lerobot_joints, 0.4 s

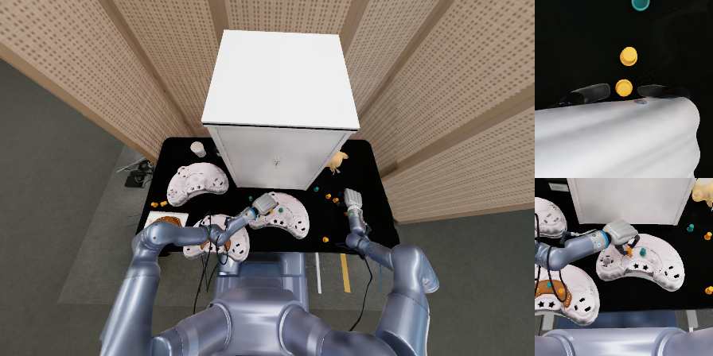R joints 37 -87 1 -62 -33 48 -11, 447 -435 41, 13 32 -94, 93 -36 0, 33, tips 5 100 112, -7 129 139, -14 88 86, -30 82 72, -47 87 67. L joints -67 -104 -5 -76 53 39 26, 372 -56 70, -22 -27 -94, 77 -64 0, 16, tips -14 108 109, -3 124 138, 8 84 88, 24 83 75, 41 91 65. Camera 222 -24 901, 37 -1 -93, 0 -100 2
{"right_j1.pos": 36.9, "right_j2.pos": -87.3, "right_j3.pos": 0.7, "right_j4.pos": -61.6, "right_j5.pos": -33.3, "right_j6.pos": 48.2, "right_j7.pos": -10.9, "right_grip.pos": 34, "right_thumb_x.pos": 5.4, "right_thumb_y.pos": 99.5, "right_thumb_z.pos": 111.9, "right_index_x.pos": -6.7, "right_index_y.pos": 128.8, "right_index_z.pos": 138.9, "right_middle_x.pos": -13.7, "right_middle_y.pos": 88.2, "right_middle_z.pos": 85.7, "right_ring_x.pos": -29.5, "right_ring_y.pos": 82.0, "right_ring_z.pos": 72.5, "right_little_x.pos": -47.0, "right_little_y.pos": 87.3, "right_little_z.pos": 66.5, "left_j1.pos": -67.2, "left_j2.pos": -103.6, "left_j3.pos": -5.0, "left_j4.pos": -76.4, "left_j5.pos": 52.9, "left_j6.pos": 39.4, "left_j7.pos": 25.6, "left_grip.pos": 17, "left_thumb_x.pos": -13.9, "left_thumb_y.pos": 108.0, "left_thumb_z.pos": 108.5, "left_index_x.pos": -3.3, "left_index_y.pos": 124.2, "left_index_z.pos": 137.6, "left_middle_x.pos": 8.3, "left_middle_y.pos": 84.1, "left_middle_z.pos": 88.4, "left_ring_x.pos": 23.8, "left_ring_y.pos": 83.5, "left_ring_z.pos": 74.8, "left_little_x.pos": 40.9, "left_little_y.pos": 91.0, "left_little_z.pos": 65.1}

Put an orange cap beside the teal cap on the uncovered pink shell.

{"right_j1.pos": 36.8, "right_j2.pos": -87.7, "right_j3.pos": 0.7, "right_j4.pos": -60.8, "right_j5.pos": -33.8, "right_j6.pos": 47.8, "right_j7.pos": -10.3, "right_grip.pos": 40, "right_thumb_x.pos": 5.4, "right_thumb_y.pos": 99.6, "right_thumb_z.pos": 111.9, "right_index_x.pos": -6.7, "right_index_y.pos": 128.6, "right_index_z.pos": 138.9, "right_middle_x.pos": -13.7, "right_middle_y.pos": 88.2, "right_middle_z.pos": 85.7, "right_ring_x.pos": -29.5, "right_ring_y.pos": 82.0, "right_ring_z.pos": 72.5, "right_little_x.pos": -47.0, "right_little_y.pos": 87.3, "right_little_z.pos": 66.6, "left_j1.pos": -67.5, "left_j2.pos": -105.4, "left_j3.pos": -5.0, "left_j4.pos": -73.9, "left_j5.pos": 55.0, "left_j6.pos": 38.8, "left_j7.pos": 24.3, "left_grip.pos": 0, "left_thumb_x.pos": -13.9, "left_thumb_y.pos": 107.9, "left_thumb_z.pos": 108.7, "left_index_x.pos": -3.3, "left_index_y.pos": 124.2, "left_index_z.pos": 137.6, "left_middle_x.pos": 8.3, "left_middle_y.pos": 84.1, "left_middle_z.pos": 88.4, "left_ring_x.pos": 23.8, "left_ring_y.pos": 83.5, "left_ring_z.pos": 74.8, "left_little_x.pos": 40.9, "left_little_y.pos": 91.0, "left_little_z.pos": 65.1}
